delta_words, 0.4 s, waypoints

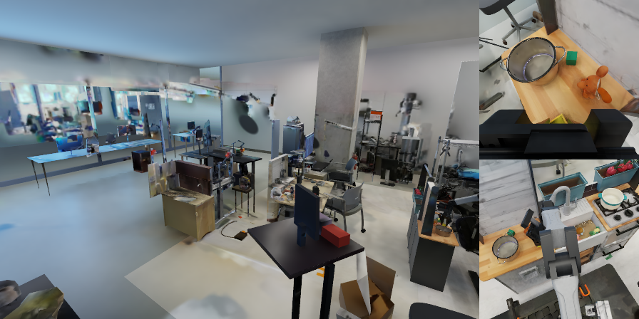R 2165 1277 2175, -53 78 -33, -37 15 92, 37. Camera 1475, 0 25 97, 100 0 0

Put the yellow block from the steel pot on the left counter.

R left 1 down 9 away 7 tipaway 1 tipleft 1 close 4
